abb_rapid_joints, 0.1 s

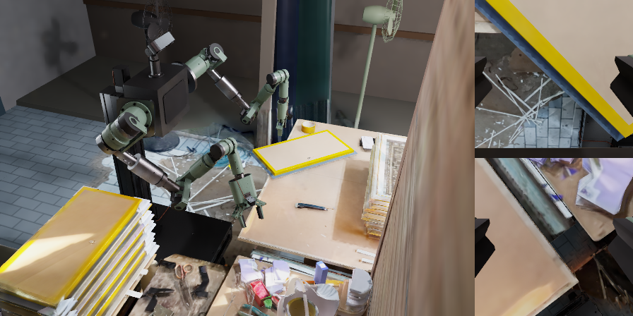R joints 133 -112 -75 -104 -41 114 25, 499 -294 112, 39 -26 -88, -60 -80 -2, 73. L joints 49 81 -88 -107 -30 141 -37, 420 454 103, 2 1 -100, 3 -100 -1, 75. Camera 863 -1476 1272, -28 78 -56, 94 34 0
T_ROB_R: MoveAbsJ [133.5,-112.2,-74.6,-104.3,-40.6,113.9,24.6], vmax, fine, tool0;
T_ROB_R: g_MoveTo 73.3;
T_ROB_L: MoveAbsJ [49.1,80.7,-88.1,-107.3,-30.3,141.4,-36.8], vmax, fine, tool0;
T_ROB_L: g_MoveTo 75.4;

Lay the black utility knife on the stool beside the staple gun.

T_ROB_R: MoveAbsJ [136.1,-111.1,-78.4,-97.1,-34.5,110.5,24.4], vmax, fine, tool0;
T_ROB_R: g_MoveTo 75.4;
